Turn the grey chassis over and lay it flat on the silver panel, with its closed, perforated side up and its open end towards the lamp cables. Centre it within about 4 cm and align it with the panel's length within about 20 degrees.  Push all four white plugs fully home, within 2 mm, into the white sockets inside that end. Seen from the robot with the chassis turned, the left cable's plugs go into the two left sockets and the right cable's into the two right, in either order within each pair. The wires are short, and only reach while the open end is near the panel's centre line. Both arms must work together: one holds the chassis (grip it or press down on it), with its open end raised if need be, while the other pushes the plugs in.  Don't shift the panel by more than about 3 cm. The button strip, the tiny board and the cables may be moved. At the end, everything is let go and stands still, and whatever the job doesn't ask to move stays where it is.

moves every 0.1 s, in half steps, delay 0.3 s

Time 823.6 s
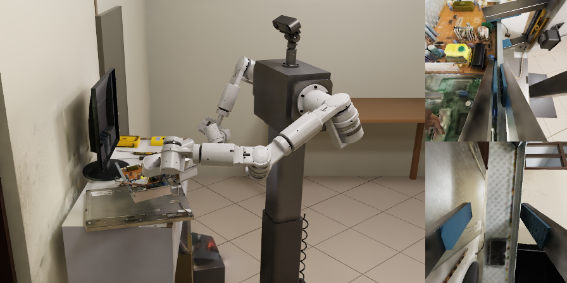C520 R445688678424509436494400494061e514690797 L455685664481567571593490535003e537640597 E500530

R495498496
R497498495
R497500495
R495500496
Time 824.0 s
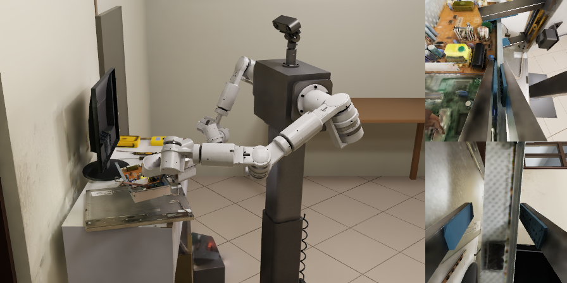C520 R444688677424509436494400494058e512689797 L455685664481567571593490535003e537640597 E500530

R495500496
R495500496
R497500497
R498500499500500500460
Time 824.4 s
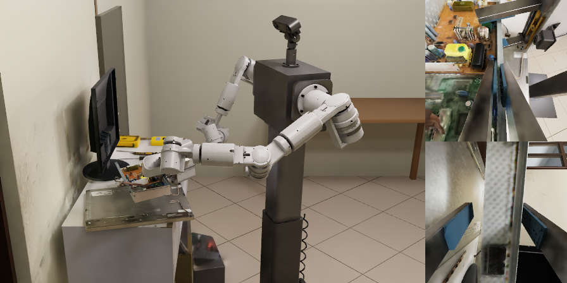C520 R443688677424509436494400493058e512689796 L455685664481567571593490535003e537640597 E500530

R500498500500500500460e491496501
R500498500500500500460
R501500498500500500467
R500502500500500500470
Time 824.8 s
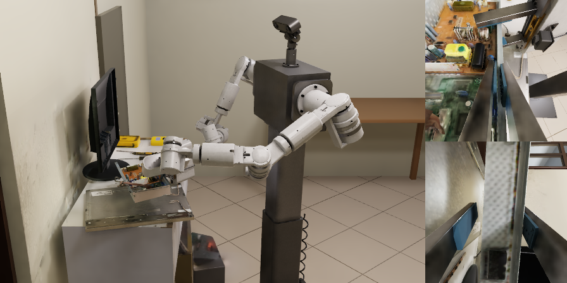C520 R442688676424509436494400494040e511689796 L455685664481567571593490535003e537640597 E500530

R500500500500500500470
R500500500500500500470
hold
hold
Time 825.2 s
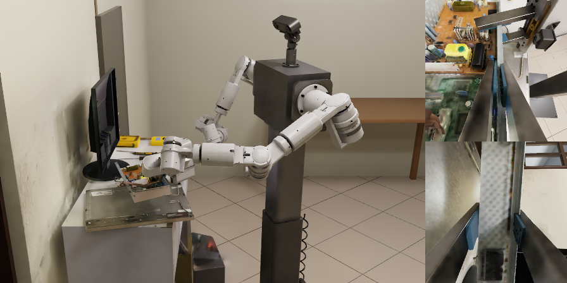C520 R442688676424509436493400494031e510688795 L455685664480567571593490535003e537640597 E500530

hold
hold
L500500500500502500523
L500500500500502500523
L500500500500500500515
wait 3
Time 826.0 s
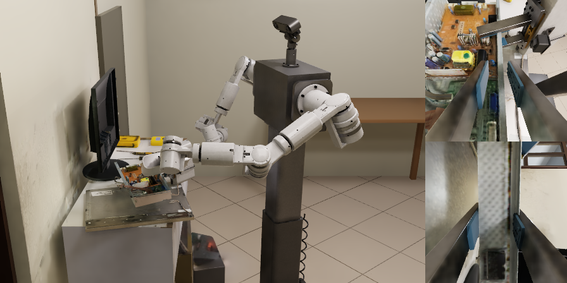C520 R442690676424510436493401493030e510688796 L455684664480567572593491534023e537639597 E500530

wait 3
L503482497504500501500
L502466492506500502500
L511450491508500502500
L523436493508498501500
L552466509499492496500
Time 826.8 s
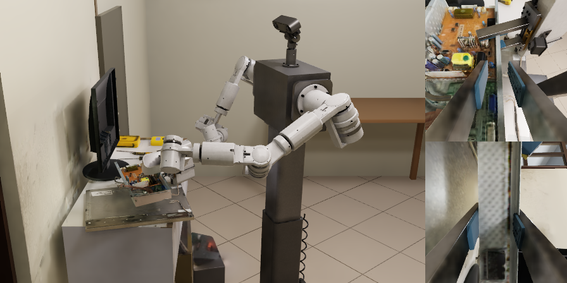C520 R442689676424510436493400493030e510688796 L455682664480565573594490534025e538639596 E500530

L575496522492488493500
L582508525489484494500
L578508526489478494500
Re489494501 L539518515511470504500
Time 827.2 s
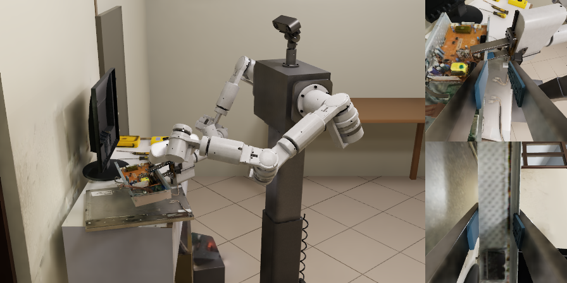C520 R442689676424510436493400493030e510688796 L463671665478564574592488538025e543641589 E500530

Re487494502 L501524503532462517500
R498490499497500497490 L494534498539464521500
R499482497492500493490 L494534498541466528500
R497466495487498487490 L498540499539466528500
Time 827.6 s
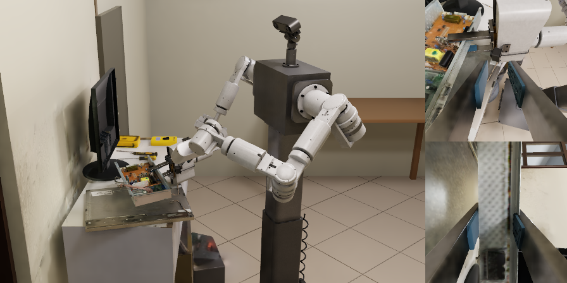C520 R442689676424510436493400494030e509688796 L475674670464561570582486555025e557650579 E500530

R496456494483498482490 L496538499537464529500
R492442491473498474490 L492538498532460531500
R491434489467498466490 L493540496528458530500
R489438488465498465490 L493542496520452523500
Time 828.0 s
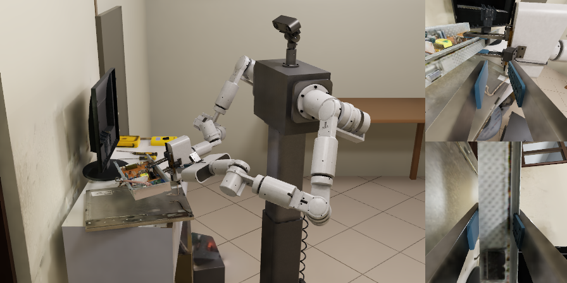C520 R442684676425511435485401501030e508686795 L473680669434528570569484571025e582676581 E500530

R490448486465496465490 L492544498515444513500
R488458486465496465490 L492536493499442510500
R486464485466496463490 L491536495497442501500e562520786
R484470484466496462490 L490536491492440498500
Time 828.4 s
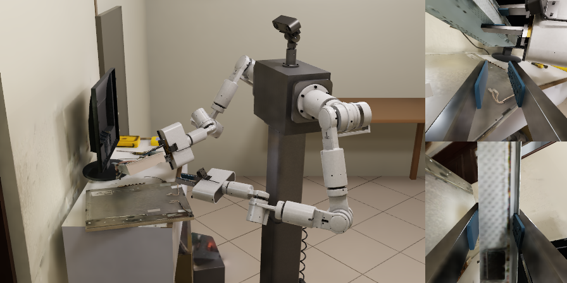C520 R439672673428512432465409522030e505684793 L471688668413503549548482586025e602696601 E500530

R484474484466496463490 L492534487491440495500
R486482485468496464490e484486497 L492528485488442492495
R486486485468496462490e485486495 L494526485489442488495
R486488485469498460490 L496538486497450484500
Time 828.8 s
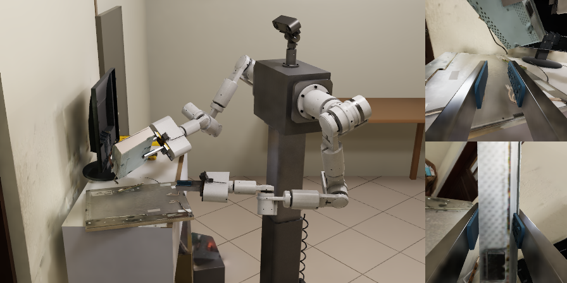C520 R435663670433512427439435545030e503681790 L468695665400500501501490599025e615703660 E500530

R490492484469498460490 L498532493497464484500e430510477
R493494483469498460490 L499508491497482495500e454510472
R490498484469500460490
R493500483471500459490
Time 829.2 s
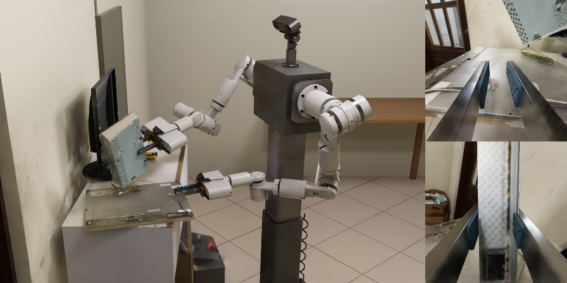C520 R431660667437512423425467557030e502679788 L467701662406507465465498594021e608701670 E500530

R496500482471498459490e493488489 Le485508470
R498502480471500459490e492488491 Le479510461
R496506482474500458490
R498508480474500458490
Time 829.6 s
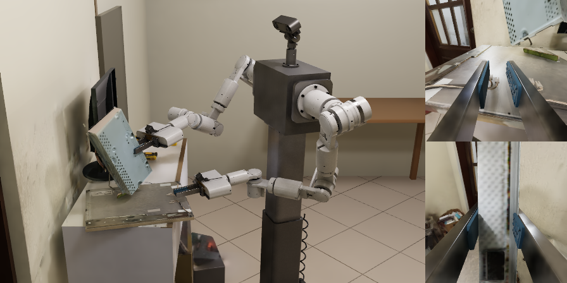C520 R428660664440512421421506561030e504679784 L467701662408507461461499592021e603702667 E500530

R499506483474500458490 Le477508461
R501508485475500456490 Le473510453
R499512489475500456490
R501516490475500456490e489494503
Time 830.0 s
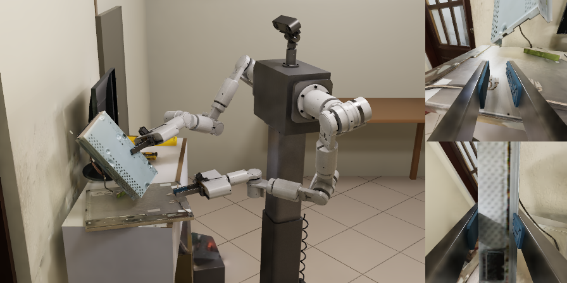C520 R427661661443514419430543557030e504677781 L467701662408507461461499592021e601703663 E500530

R501518492475502456490e485494506
R501522492476500458490 Le480504470
R501528492476500458490 Le480504470
R501536492477498454490
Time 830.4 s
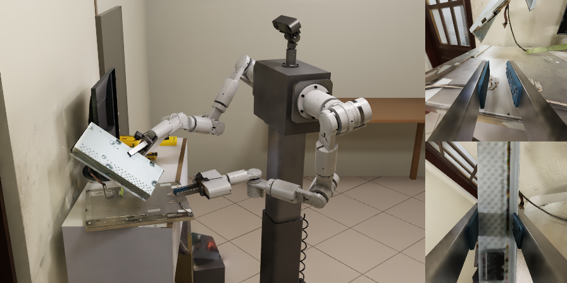C520 R426664660446516418452574546030e505676779 L467701662408507461461499592021e599704659 E500530

R503544492479494455490
R500554506488480460490e435482550
R496562518494468466490e416468556
R489552526499468477490
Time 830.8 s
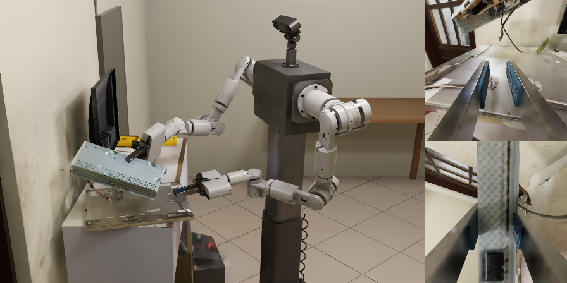C520 R425672659451518415480593531030e504675780 L467701662408507461461499592021e597704656 E500530

R494540523503470484490
R499522515502478488490
R501512511503484492490 Le491500489
R505504504501490498490 Le491500489
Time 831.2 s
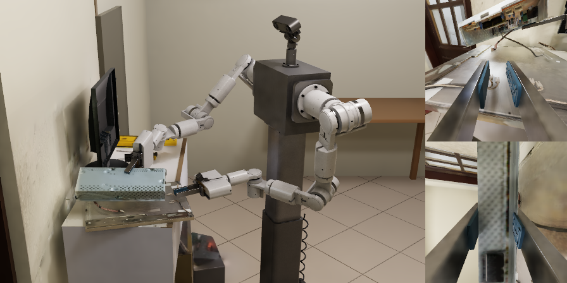C520 R424685663474524407495596526030e492671787 L467701662408507461461499592021e596704655 E500530

R506498500
R505494497
R505496497
R504496499
